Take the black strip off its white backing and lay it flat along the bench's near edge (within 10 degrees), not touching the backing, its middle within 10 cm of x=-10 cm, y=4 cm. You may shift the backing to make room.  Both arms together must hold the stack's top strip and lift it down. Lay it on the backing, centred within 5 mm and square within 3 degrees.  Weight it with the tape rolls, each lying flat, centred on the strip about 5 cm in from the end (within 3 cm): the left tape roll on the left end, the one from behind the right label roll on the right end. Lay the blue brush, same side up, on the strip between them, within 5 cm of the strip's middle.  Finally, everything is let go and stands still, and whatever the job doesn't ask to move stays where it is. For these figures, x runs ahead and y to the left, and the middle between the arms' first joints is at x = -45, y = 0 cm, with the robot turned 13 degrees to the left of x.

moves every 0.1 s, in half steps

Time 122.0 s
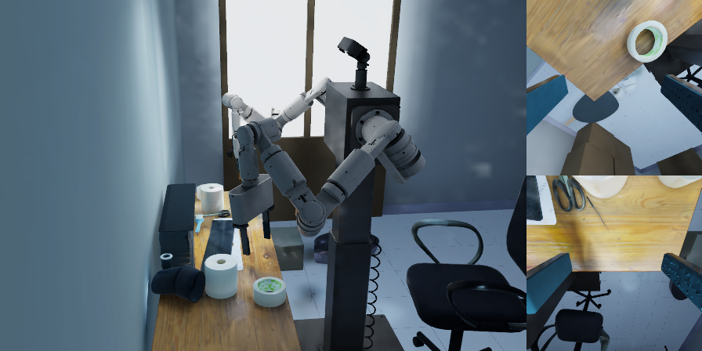C519 R475691785503600502488498599094e514650818 L497668573509600500556495583095e532631545

R495500491505494507460 L494508517502504502460
R484494484510488515460 L490516535504510504460
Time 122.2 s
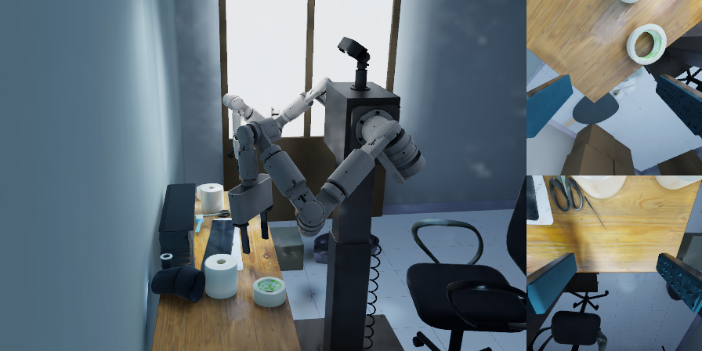C519 R475692785501600505486495599077e514650818 L495669575508600501557495582079e532631545

R471490467521478526460 L483532569509520509460e500502500
R463488454530468537460e476472481 L476546596513528511468e497508506
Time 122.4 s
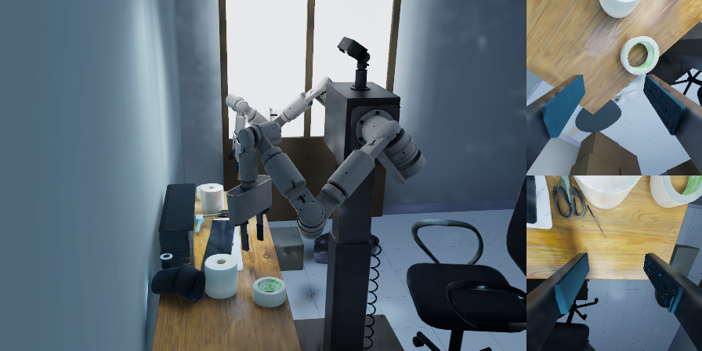C519 R473692781489598514477484596050e513650815 L493673583504600505564494577054e532632546

R460488445534464542469e472466479 L473552606515532512481
R456486445536462544483 L470554611515534514493
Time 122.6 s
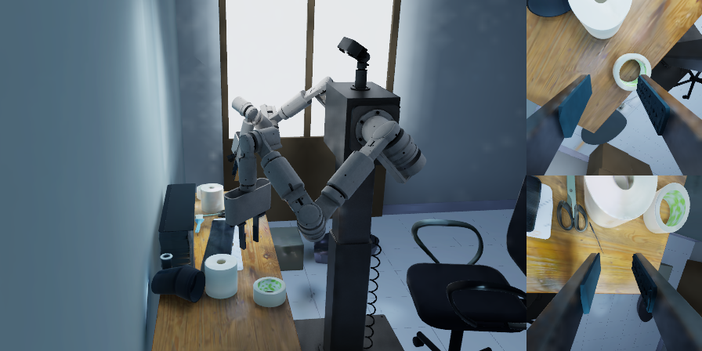C519 R469692776472593525469466589031e510647812 L489679595500599510573493568045e531635549

R456484443536460544494 L470554615514532516495
R458486441538460542500 L471556618515532514500
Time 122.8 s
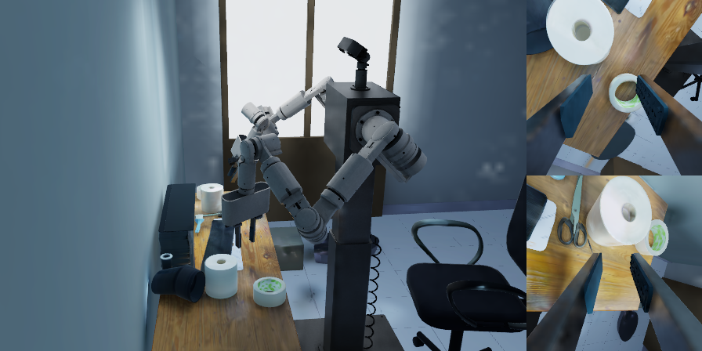C519 R464691770454583532462449578028e509647807 L486684607495599516581494558043e530640554

R458484439536462544500e477480453 L472554616515532514500
R458484437536460544500e479476455 L471556618517532514500
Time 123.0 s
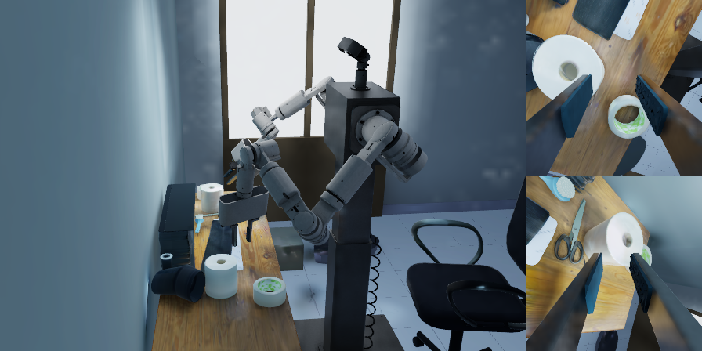C519 R460690763436569534461433564027e507646802 L482690620492597523588496547043e530644560

R456482439538460544500 L471556618517534514500
R458484437536462544500 L472554616515532514500
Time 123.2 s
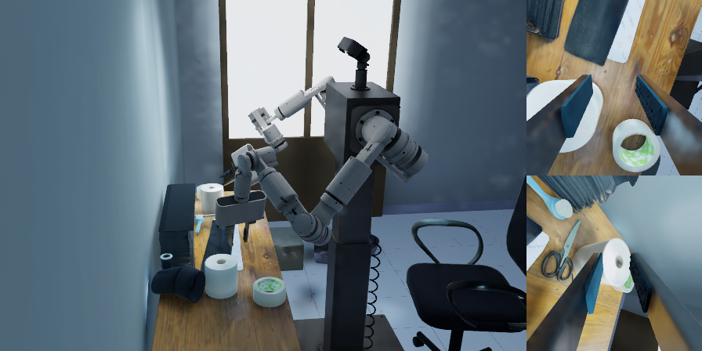C519 R456689757421552532465419548027e506645797 L479696632490595530593498536043e530648565

R460488443536462542500 L472554616515532514500
R461490448538460542500 L471554618517532514500
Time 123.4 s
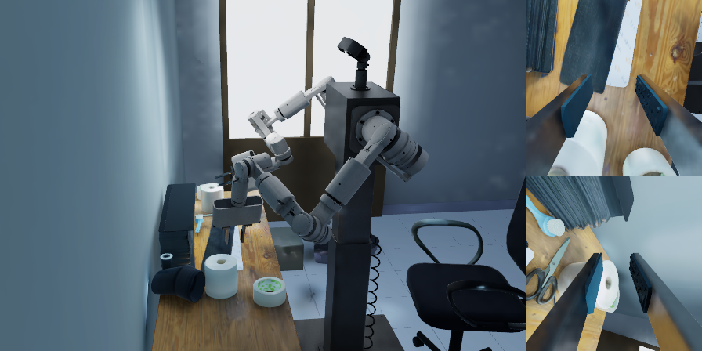C519 R451687751410535525474409531027e506646794 L475702645489592537597501524043e530651571

R459500466536462542500e499500494 L474554614515530514500
R456508481536462542500e501502508 L474556612515530514500
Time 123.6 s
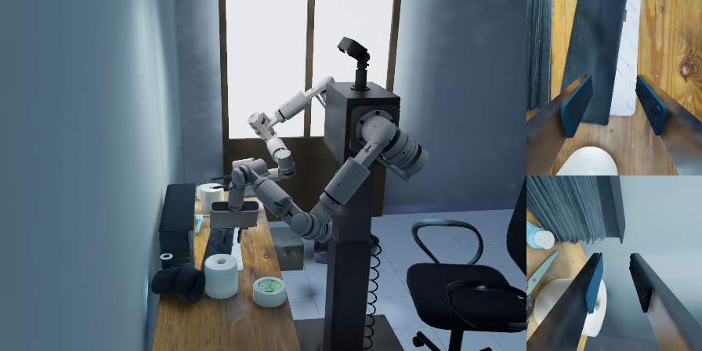C519 R447688747403517515485402515027e507647794 L472709656489589543599506513043e529653578

R453510489529468533500 L482556593511524509500
R450508497522478524500 L490556577509518507500e508518561
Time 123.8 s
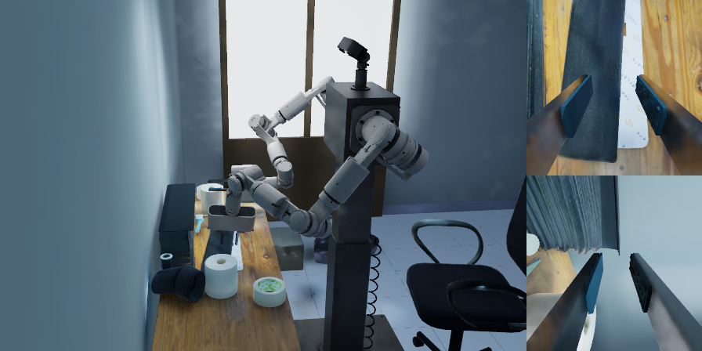C519 R442690746400505505495400504027e507647795 L470715665490587548599509505043e530654584

R460502498513488513500 L497544550506512505500e511518545
R470496497504496504500 L501528530504506502500
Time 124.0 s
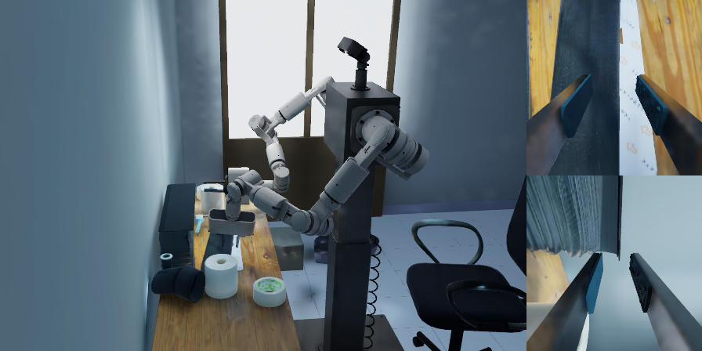C519 R438691747400501502499400500027e507647796 L470720670491586550600509502043e531656588

R482494498 L503512514
R494494499 L504502504
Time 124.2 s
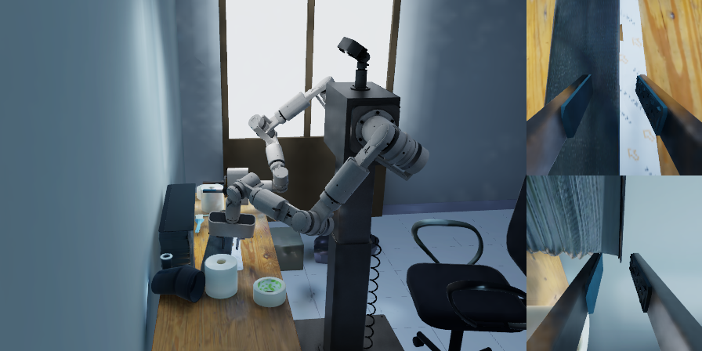C519 R438691747400501502499400499027e507647796 L470722670491586550600509502043e531657589

R496494500 L502500504
R496494500
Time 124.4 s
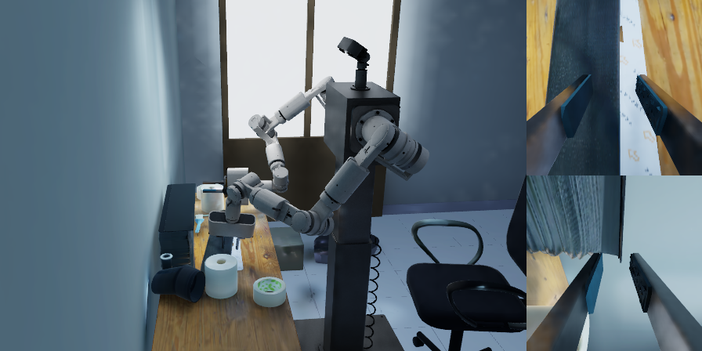C519 R438691747400501502499400499027e507647796 L470722671491586550600510502043e531657589

R496494500 L504498504
R496494500
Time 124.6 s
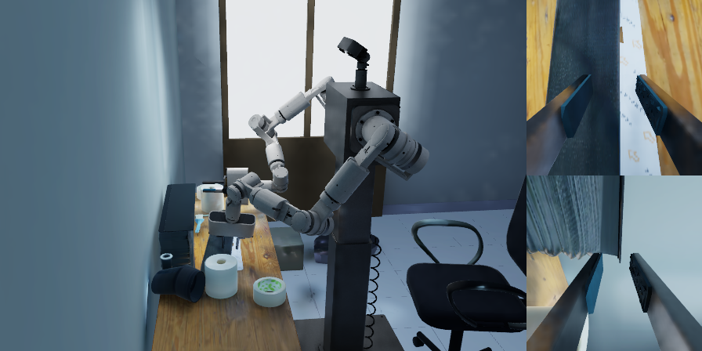C519 R437691747400501502499400499027e507647796 L470722671491586550600510501043e531657589

hold
hold
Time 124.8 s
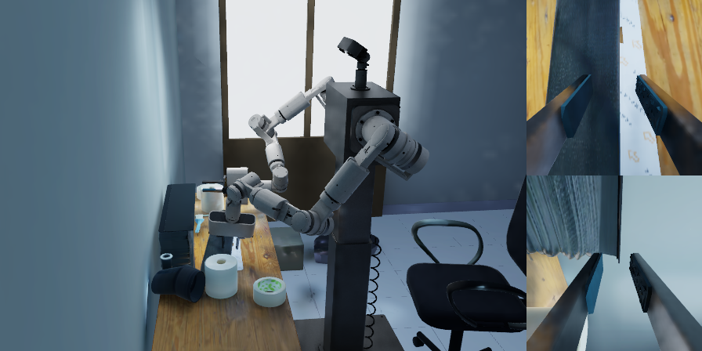C519 R437691747400501502499400500027e507647796 L470722671491586550600510501043e531657589

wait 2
R490498497 L500510498
R481496494 L498520498
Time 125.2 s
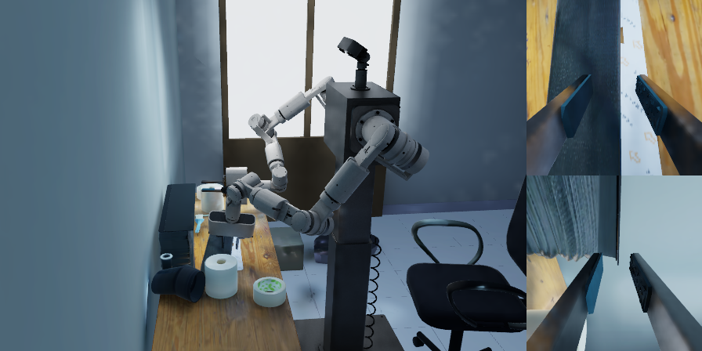C519 R436690746400501502499400500027e507646796 L470722671491586550599510501043e531657589

R467494492 L498524500
R457494491 L498522502
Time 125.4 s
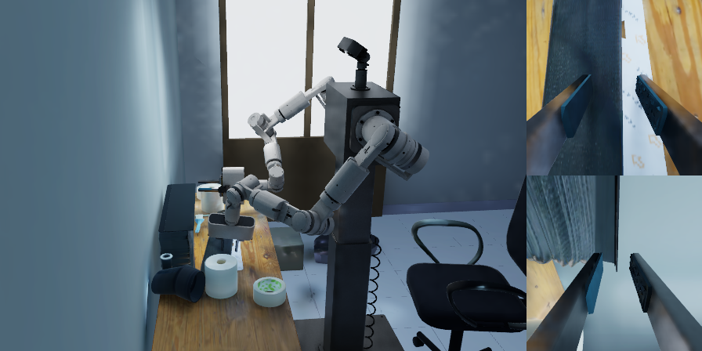C519 R433690746400501502499400499027e506646795 L469724671491586550599510501043e531657589

R464496494 L500514500500500500460
R476500497 L500502500500500500460
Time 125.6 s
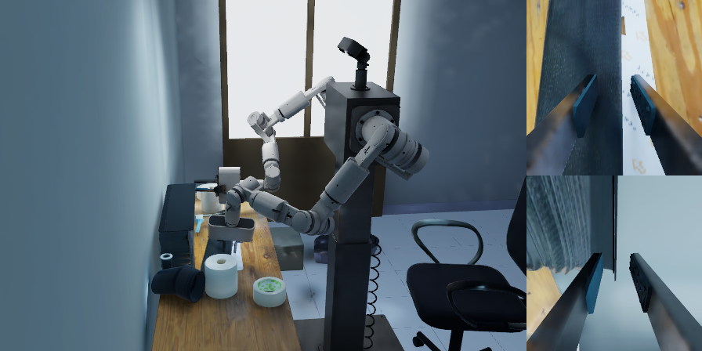C519 R428689745400500502500400499027e505644795 L469726671491586550599510501026e531657590

R488500499 L500500500500500500468
L500500500500500500481
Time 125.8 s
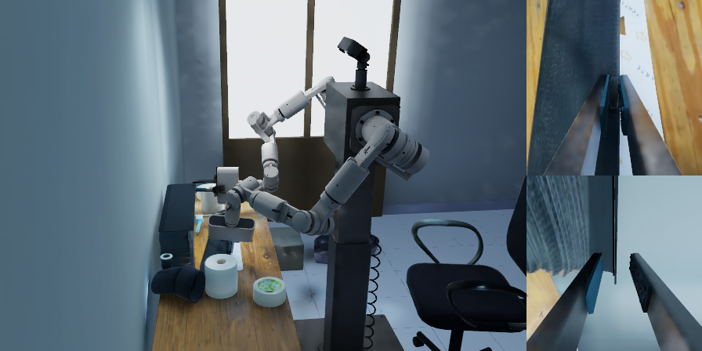C519 R427689745400500502500400499027e505644794 L469726671491586550599510501008e531657590

L500500500500500500493
L500500500500500500493
